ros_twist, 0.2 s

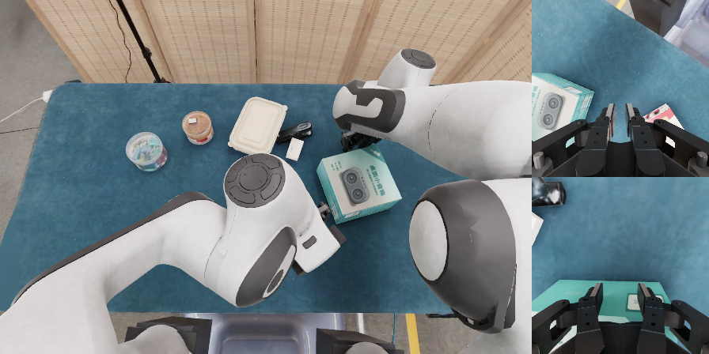R 569 -219 66, -9 10 -99, 32 -94 -12, 40. L 276 -71 223, 2 -31 -95, -64 73 -25, 14. Camera 148 10 847, 37 2 -93, 8 -100 1

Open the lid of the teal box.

right_twist: {linear: {x: -0.044, y: -0.025, z: -0.003}, angular: {x: 0.10, y: 0.09, z: -0.10}}
right_gripper: {position: 0.040}
left_twist: {linear: {x: -0.018, y: -0.088, z: -0.028}, angular: {x: -0.06, y: -0.04, z: -0.22}}
left_gripper: {position: 0.007}
